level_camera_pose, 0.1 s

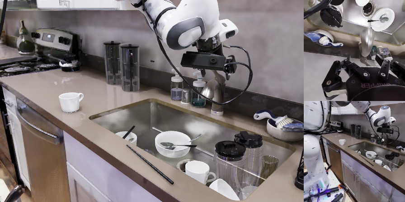R 231 228 899, 32 80 50, -85 1 52, 85. Camera 436, 0 34 94, 100 0 0
R558557475532580550415501552085

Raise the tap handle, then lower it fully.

R554550489550566556424501565050
